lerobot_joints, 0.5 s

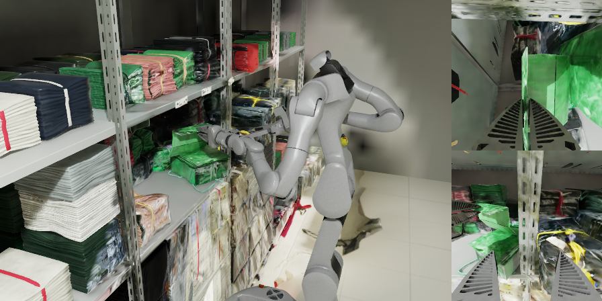R joints -142 5 8 -167 4 -24 6, 361 -264 227, 94 -2 -35, -2 -100 0, 119. L joints 66 33 47 -127 71 27 -18, 569 -74 269, 87 -50 -5, -4 3 -100, 10. Camera -263 1664 870, 35 -87 -34, -93 -37 0
{"right_j1.pos": -142.2, "right_j2.pos": 4.7, "right_j3.pos": 7.9, "right_j4.pos": -166.5, "right_j5.pos": 4.0, "right_j6.pos": -24.4, "right_j7.pos": 6.0, "right_grip.pos": 99, "left_j1.pos": 66.2, "left_j2.pos": 33.2, "left_j3.pos": 46.9, "left_j4.pos": -127.4, "left_j5.pos": 71.0, "left_j6.pos": 26.6, "left_j7.pos": -17.7, "left_grip.pos": 8}

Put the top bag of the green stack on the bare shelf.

{"right_j1.pos": -142.2, "right_j2.pos": 4.7, "right_j3.pos": 7.9, "right_j4.pos": -166.5, "right_j5.pos": 4.0, "right_j6.pos": -24.4, "right_j7.pos": 6.0, "right_grip.pos": 99, "left_j1.pos": 63.6, "left_j2.pos": 36.7, "left_j3.pos": 35.2, "left_j4.pos": -121.1, "left_j5.pos": 60.8, "left_j6.pos": 23.9, "left_j7.pos": -14.3, "left_grip.pos": 0}
